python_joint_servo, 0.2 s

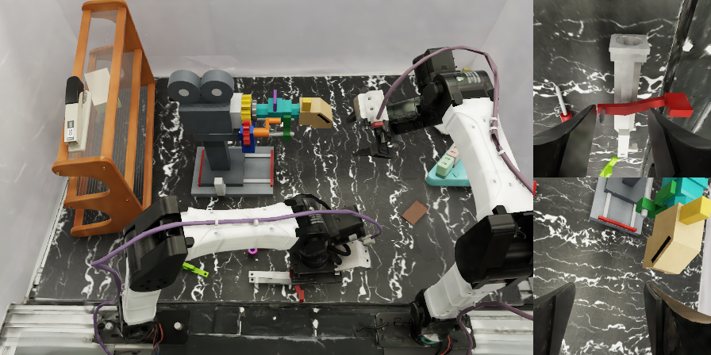R joints 6 92 96 -74 -56 -95, 324 -147 269, 10 85 -53, 90 14 40, 66. L joints -72 110 87 -57 2 15, 113 -46 66, 2 -16 -99, -100 -5 -1, 47. Camera -172 -4 921, 52 4 -85, 2 -100 -4
right.servo_j([0.109, 1.613, 1.684, -1.299, -0.982, -1.652])
right.gripper.move(0.066)
left.servo_j([-1.261, 1.928, 1.522, -1.001, 0.030, 0.265])
left.gripper.move(0.047)

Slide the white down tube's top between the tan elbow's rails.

right.gripper.move(0.067)
left.servo_j([-1.275, 1.941, 1.593, -1.016, 0.065, 0.306])
left.gripper.move(0.048)
